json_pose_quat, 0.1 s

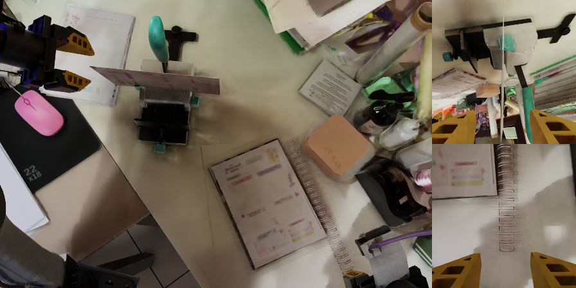R 156 -258 97, 29 22 -93, 58 -82 -1, 37. L 370 281 176, 22 -63 -74, 98 15 16, 40. Camera 156 4 758, 23 5 -97, 23 -97 0
{"right": {"position": [0.156, -0.258, 0.097], "rotation": [0.062, -0.937, -0.296, -0.177], "gripper": 0.037}, "left": {"position": [0.370, 0.281, 0.176], "rotation": [0.314, 0.630, 0.689, -0.171], "gripper": 0.040}}

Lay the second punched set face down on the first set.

{"right": {"position": [0.156, -0.258, 0.098], "rotation": [0.061, -0.936, -0.296, -0.177], "gripper": 0.038}, "left": {"position": [0.373, 0.261, 0.186], "rotation": [0.334, 0.629, 0.677, -0.185], "gripper": 0.041}}
